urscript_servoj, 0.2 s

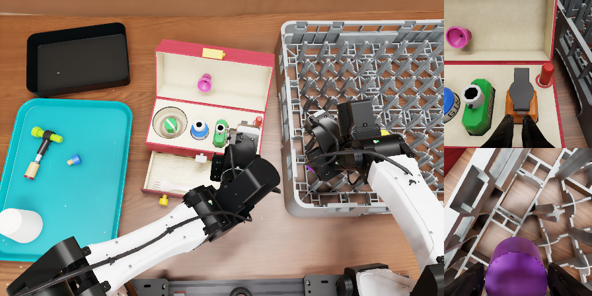R joints 7 81 51 -45 -8 -22, 288 -195 103, 29 17 -94, 49 -87 -1, 43. L joints -55 86 48 -4 -39 -27, 300 -13 163, 84 -14 -52, -17 -99 -2, 5. Camera 32 36 907, 33 -1 -94, -2 -100 1
servoj([0.1183, 1.4056, 0.8931, -0.7871, -0.1391, -0.3881]) # right
rq_move(132) # right
servoj([-0.9678, 1.5007, 0.8330, -0.0631, -0.6890, -0.4725]) # left
rq_move(239) # left

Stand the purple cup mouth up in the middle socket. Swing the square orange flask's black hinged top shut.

rq_move(146) # right
servoj([-0.9364, 1.5593, 0.8902, -0.0621, -0.6515, -0.4349]) # left
rq_move(240) # left
